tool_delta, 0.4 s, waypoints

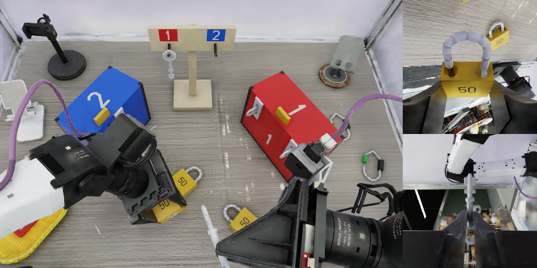R 39 348 52, -97 2 23, 1 100 -1, 7. L -54 587 157, 43 90 9, 80 -43 42, 54. Camera 720, 2 88 48, 100 -2 0

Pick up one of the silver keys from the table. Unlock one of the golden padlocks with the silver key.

R499497500501500500493 L505451552542503495459
